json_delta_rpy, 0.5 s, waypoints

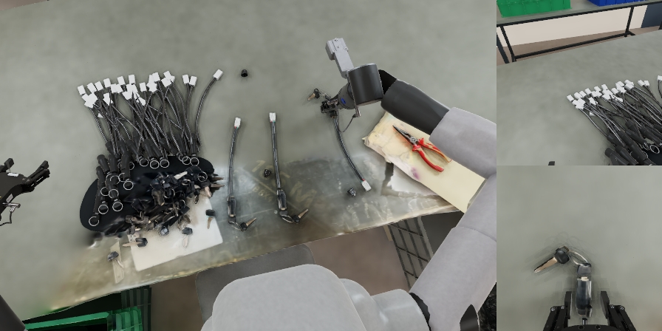R 503 -301 27, 24 -2 -97, -5 -100 1, 37. L 467 441 201, 76 -28 -59, -35 -94 0, 70. Camera 119 39 997, 28 -7 -96, -25 -97 0

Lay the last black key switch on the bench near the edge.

{"right": {"position": {"x": 2.4, "y": 1.4, "z": -10.0}, "rotation": {"roll": 0.0, "pitch": -0.7, "yaw": 0.0}, "grip": 0.53}}
